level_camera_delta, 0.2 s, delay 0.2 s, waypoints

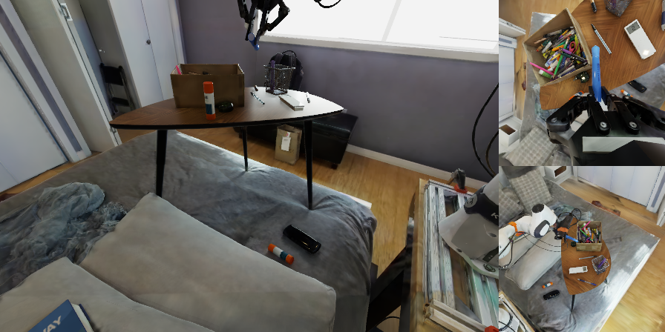R 10 27 623, -26 92 29, 91 34 -24, 17. Camera 241, 2 58 81, 100 -3 0

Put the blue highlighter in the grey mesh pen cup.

R519463536468540523483
